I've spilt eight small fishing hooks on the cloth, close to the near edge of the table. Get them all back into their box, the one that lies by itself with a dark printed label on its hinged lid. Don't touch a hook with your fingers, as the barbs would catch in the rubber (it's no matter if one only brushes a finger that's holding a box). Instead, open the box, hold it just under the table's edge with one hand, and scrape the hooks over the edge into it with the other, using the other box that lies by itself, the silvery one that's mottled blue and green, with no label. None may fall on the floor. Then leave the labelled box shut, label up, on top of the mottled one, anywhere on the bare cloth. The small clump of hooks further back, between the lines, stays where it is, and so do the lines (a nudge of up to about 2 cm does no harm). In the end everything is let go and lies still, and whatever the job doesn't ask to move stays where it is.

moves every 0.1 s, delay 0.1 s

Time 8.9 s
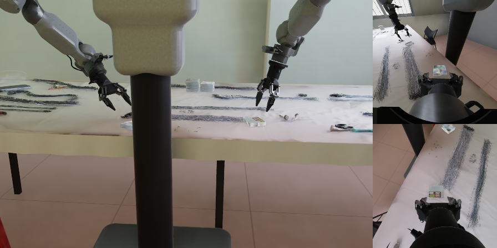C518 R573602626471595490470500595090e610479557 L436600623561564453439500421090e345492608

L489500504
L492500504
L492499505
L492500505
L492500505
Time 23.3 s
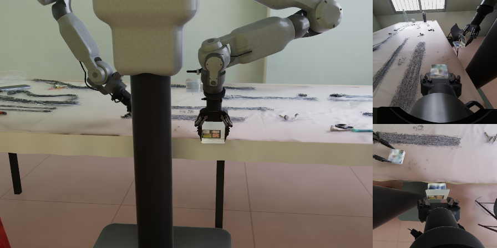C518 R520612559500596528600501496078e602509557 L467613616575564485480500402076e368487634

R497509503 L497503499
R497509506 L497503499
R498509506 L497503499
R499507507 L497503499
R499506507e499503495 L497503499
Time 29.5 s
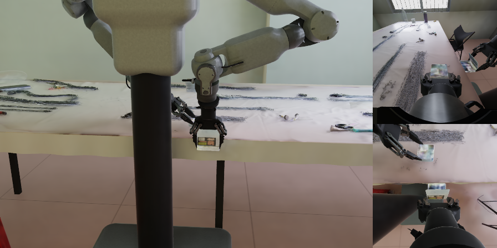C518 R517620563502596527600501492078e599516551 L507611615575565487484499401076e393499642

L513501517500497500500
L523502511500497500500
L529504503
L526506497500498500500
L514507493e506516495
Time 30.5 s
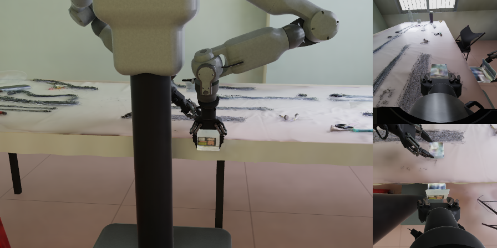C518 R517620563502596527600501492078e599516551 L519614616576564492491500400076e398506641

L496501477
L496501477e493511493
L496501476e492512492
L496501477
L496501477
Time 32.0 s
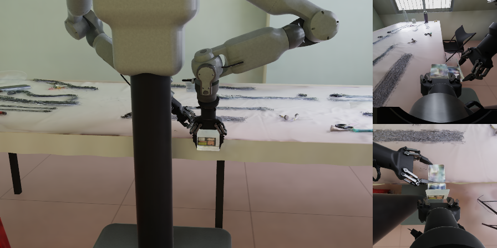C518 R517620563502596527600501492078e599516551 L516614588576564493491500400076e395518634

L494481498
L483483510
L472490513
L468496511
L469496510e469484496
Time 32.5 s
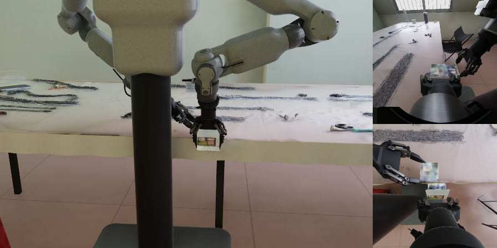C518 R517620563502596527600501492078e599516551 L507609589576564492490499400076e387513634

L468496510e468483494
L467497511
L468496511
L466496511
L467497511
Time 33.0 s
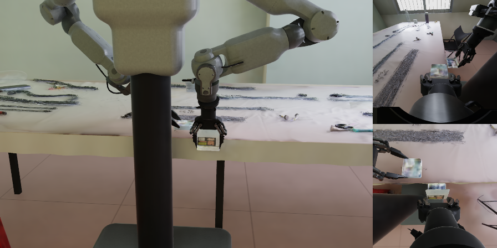C518 R517620563502596527600501492078e599516551 L491608594576564492490499401076e373504631

L467499510
L466499508
L465500508
L468502506
L472504505
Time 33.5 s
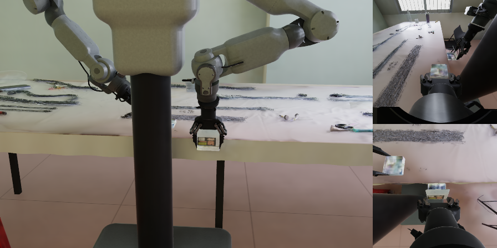C518 R517620563502596527600501492078e599516551 L474608599576564491490499401076e361494626

L476505504
L481504504
L485503502
L490505502
L493506502
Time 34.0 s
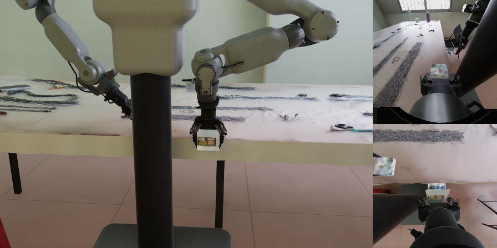C518 R517620563502596527600501492078e599516551 L464610600576564492490499401076e355491622

L495507501
L495506499
L496505499
L497503499
L499504498
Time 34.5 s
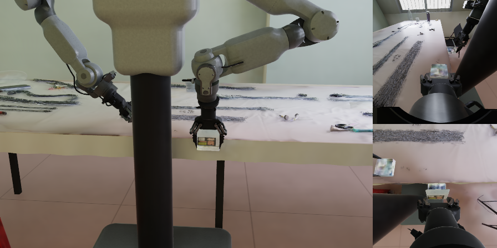C518 R517620563502596527600501492078e599516551 L462613601576564492490499400076e355492622

L500505498
L501504499
L501502500
hold
hold
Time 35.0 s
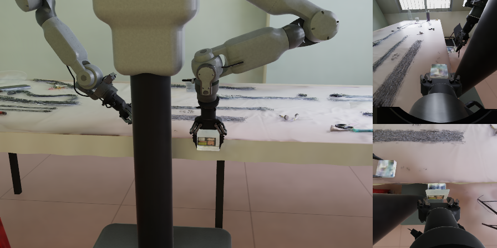C518 R517620563502596527600501492078e599516551 L462614600576564492490499401076e356493622

hold
L504500500
L509499500
L514499499
L518499498
L520499497
L520499497
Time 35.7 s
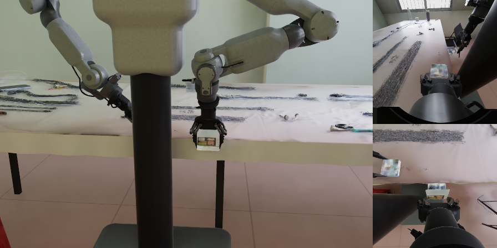C518 R517620563502596527600501492078e599516551 L468614600576565492490499401076e359495624

L519499496
L519499496
L520498496
L520498496
L520498496
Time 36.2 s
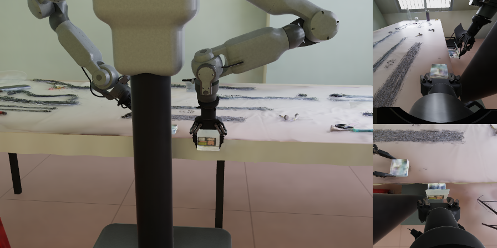C518 R517620563502596527600501492078e599516551 L478614600576565492490499401076e365500628

L520498496
L520499497
L519499498
L519499498
L519499498
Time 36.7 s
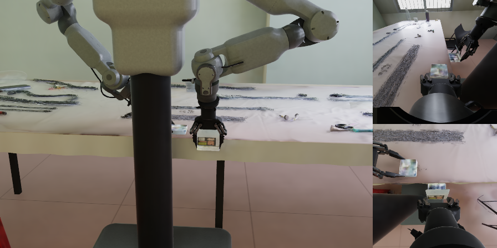C518 R517620563502596527600501492078e599516551 L487614598576565492490499401076e372504631

L519500497
L519500498
L519499498
L519499498
L518499498
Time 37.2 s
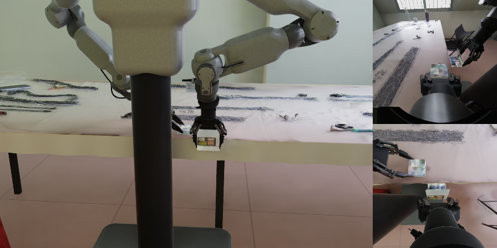C518 R517620563502596527600501492078e599516551 L497614597576564491490499401076e379508633

L515499498
L512500499e505507499
L506500500e501505498
L505499499
L506499500
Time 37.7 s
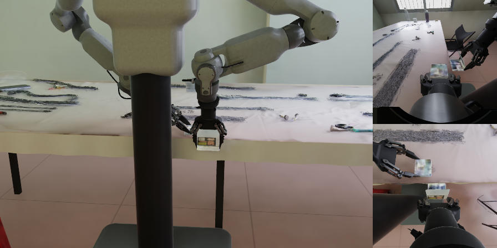C518 R517620563502596527600501492078e599516551 L503614596576565492490499401076e383511633

L507499499
L506500500
L506500499
L507499499
L504499499
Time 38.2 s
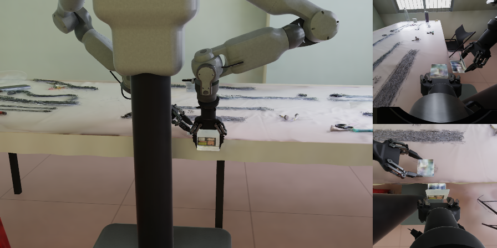C518 R517620563502596527600501492078e599516551 L506614596576564491490499401076e385512633

hold
hold
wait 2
L499495511
L497490521
L501490534
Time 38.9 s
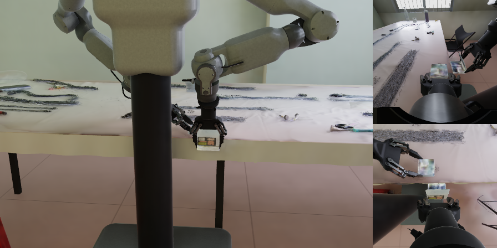C518 R517620563502596527600501492078e599516551 L506613598576565491490498401076e385512634

L504494536
L504498531
L511500527
L519501523
L527501516
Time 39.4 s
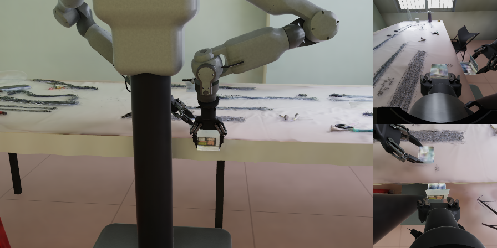C518 R517620563502596527600501492078e599516551 L509612611576565491490498401076e386507636

L530503507
L521506495
L509508493
L500507488
L499503482
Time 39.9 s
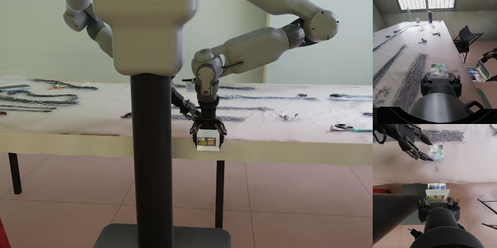C518 R517620563502596527600501492078e599516551 L518614613576564492491499400076e394511637

L498500476
L497500474
L497500475
L497500476
L497500476
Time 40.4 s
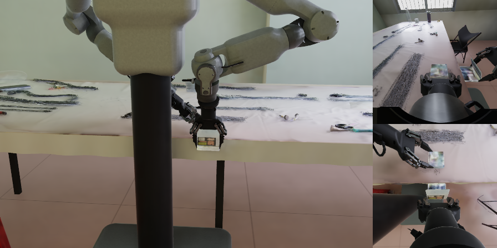C518 R517620563502596527600501492078e599516551 L517614604576564492491499400076e394514636

L497500476
L497500476e497511493
L497500475e497511492
L497500475
L497500475
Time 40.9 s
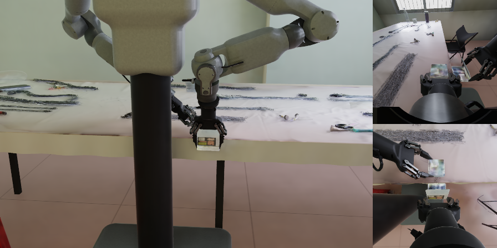C518 R517620563502596527600501492078e599516551 L516614594576564492490500400076e393518633

L496500475
L497500475
L499491487500503500500
L500482500500504500500
L505484516500510500500
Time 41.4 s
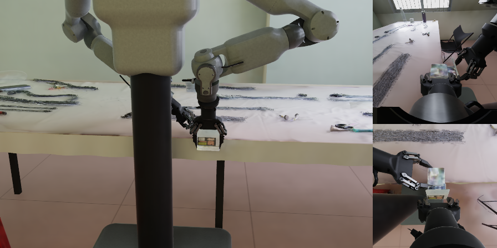C518 R517620563502596527600501492078e599516551 L515613585576565490488499401076e394519632

L507492521500516500500
L508498530502518499500
L507501530502518499500
L506502529502518500500e517483511
L506502528502517500500e517489508
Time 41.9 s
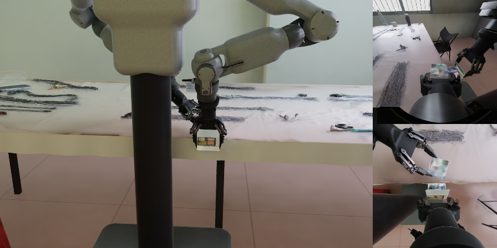C518 R517620563502596527600501492078e599516551 L518609593570564467459498409076e400508641

L506501521502509500500
L505502519502508500500
L503501513500512500500
L505501520502511500500e511501501
L503501515502506500500e502506498
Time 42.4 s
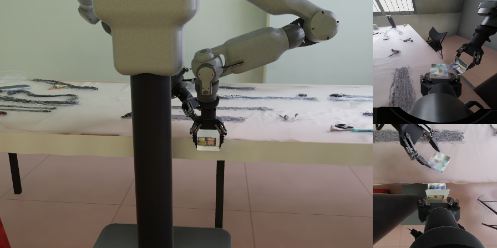C518 R517620563502596527600501492078e599516551 L520610601561564453440499420076e407504643

L504500509500504500500
L501501506500505500500
L503500509501505500500
L502500509501505500500e502507497
L503500509501505500500e501509496
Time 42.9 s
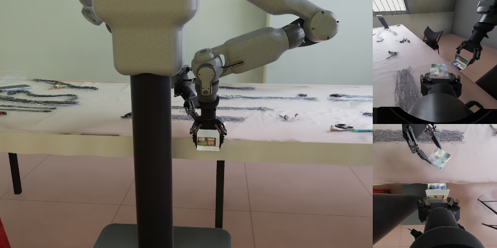C518 R517620563502596527600501492078e599516551 L521610605555565447431499427076e411506643

L503500508500504500500
L502500507500504500500
L502500504
L501500503e498504498
Le497504498
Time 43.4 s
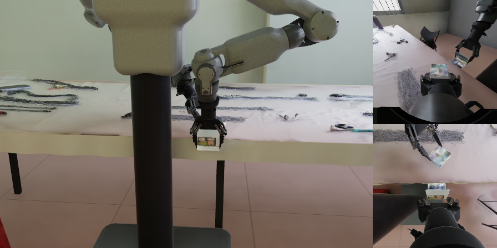C518 R517620563502596527600501492078e599516551 L522610607552565445428499431076e412508642

hold
hold
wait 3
R505498494 L500505501
R510497488 L500512501
R521491486501499499500 L500512499
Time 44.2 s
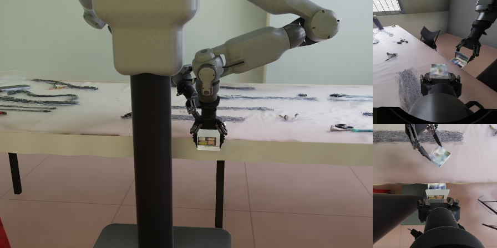C518 R518619563501596529600501492078e600512550 L523612608553565445428499430076e412510641

R529485484501498499500 L499510498e496514493
R526475489502497499500 L499505499500500500514e493513493
R520469494504496499500 L500502499499499500513
R510477495502497500500 L501500499500499500511
R510482496504495499500
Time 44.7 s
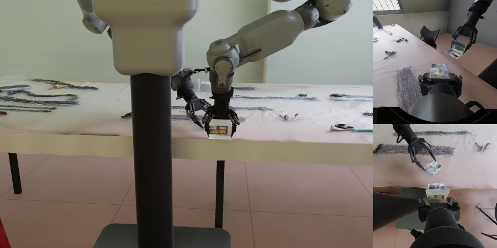C518 R527609564500593538600501497078e606498548 L522614608553565445428499430087e411513639

R509479506509492500500 L500500498
R510487505510491500500 L499500498e495509494
R510497507511490500500 Le494511494
R509505509511489500500 L496491504
R509507510511488500500 L491482510
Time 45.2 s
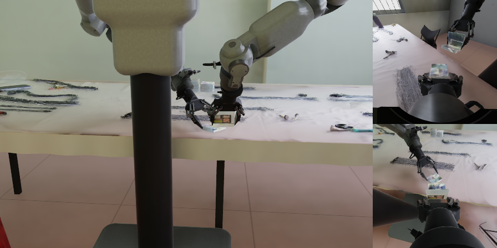C518 R530601573491582557599501513078e608487547 L522614608553564445428499430088e409515639

R509506510507486500500 L487479517500500500494
R510506510502484499500 L488479516500500499494
R513504514500483499500 L490482514501500499488
R514503514499483498500 L490483513501500500488
R515503514496485495500 L490483512500501500488e486497499
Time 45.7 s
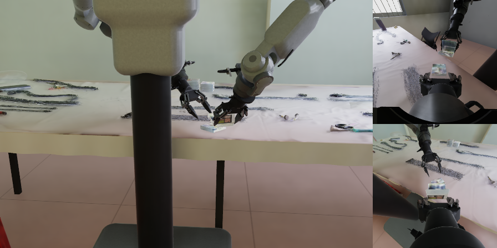C518 R532603581470576558589501545078e610475547 L516604614553564445428499430076e402509641

R512503514492487493500 L490484514500500500488e486497498
R508500516490490493500 L491485514501499500488
R506498515490493493500 L491486511501500500488
R502498511493496495500 L494489509501500500488
R500498509493495495500 L497495505500500500488
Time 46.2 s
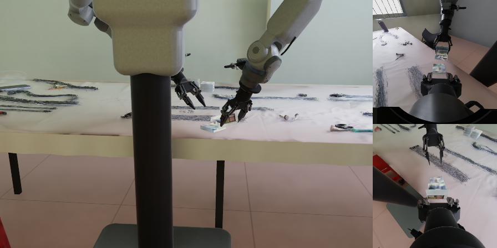C518 R536605587471587541580498560078e609464545 L512598619553564445428499430058e397506641

R500501506491495495500 L499498502500500500488
R499499510493496496500 L500500502500500500488
R497499505496498498500 L500500503501500500488
R495499502496498499500 L500500503501500500488
R497501499494498498500 L499500502501500500488
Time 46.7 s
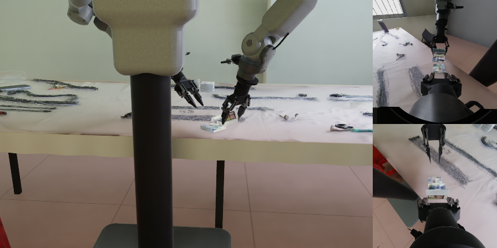C518 R538605591477593529574498567078e609464545 L512597620553564445428499430038e396505641

R497501503495497498500 L499501501500500501488
R495501502495497499500 L499501500500500500488
R496501501495498499500 L500500500500500500488
R496501500496499499500 L500500501500500500488
R495501498 L500500500500500500489e499504498
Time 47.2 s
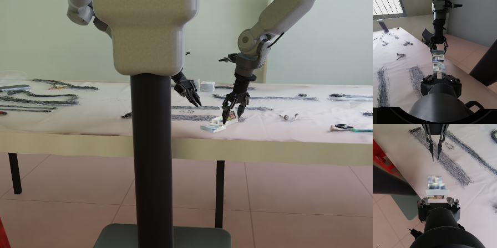C518 R539605593480596521571499571078e609467545 L511597620553564445428499430018e396505641

R495501496 L500500500500500500491e499504498
R496501494 L500500500500500500493
R496502493 L500500500500500500495
R496502493 L500500501500500500495
R497501494
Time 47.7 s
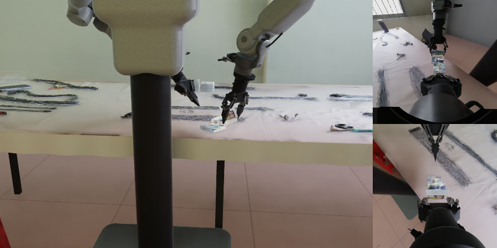C518 R538605594480596520571499571078e609468545 L511597620553564445428499430000e396506640

R498501496
R499501497
hold
L500500500500500500504
hold
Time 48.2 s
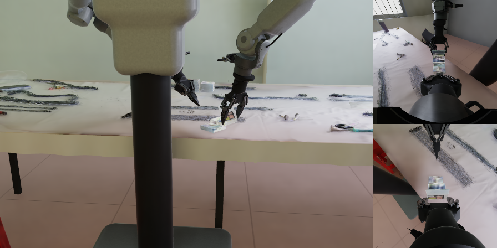C518 R537605593480596519571500571078e610469546 L511597620553564445428499430000e396506640

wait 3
R493502507 L505496493
R486503514500501500500 L510492487500501500500
R479503522501502501500 L515488482
R477503524 L516487483500502499500
R482507520502501501500 L515487483
R486510516 L515487483500502500500
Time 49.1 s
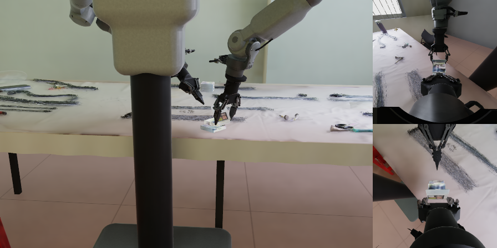C518 R531608598481596519572501569078e610479549 L517593614552565444428499431000e399506641

R493510508 L515487483
R497508503 L515487484
R500505501 L517496481
R501503500 L520504477
R501502500 L512512484e511517494
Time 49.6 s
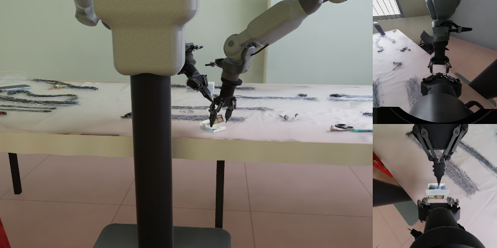C518 R528611601480596520573501569078e609485552 L525590606552565444427499432000e404507642

R501502499 L502517495e504517493
R502502499 L494520509
R502502499 L489519513
R502502500 L490515512
R502502499 L493514508
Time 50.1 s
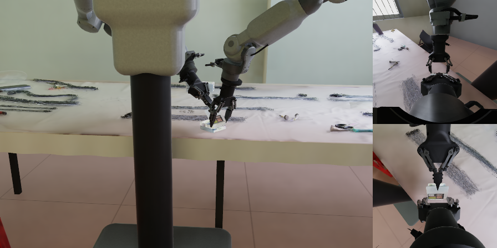C518 R528611601480596521573501569078e609485552 L524598606551565444427499432000e405513639

R501502499 L495514505
R502502499 L493516506
R502502499 L495511504e499509495
R502502499 L497509503e499509495
R502501499 L498509503
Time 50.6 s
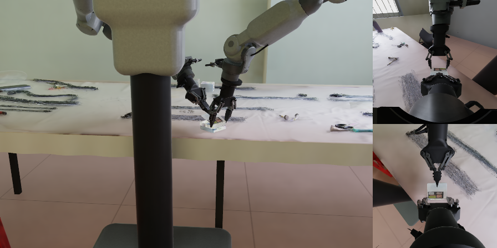C518 R528611601480596521573501569078e609485552 L522603608551564443426499433000e405515638

R502501499 L498508503
R502501499e500499506 L498507503
R501501499e500499506 L498507502
R502501500 L499504500
L499504499
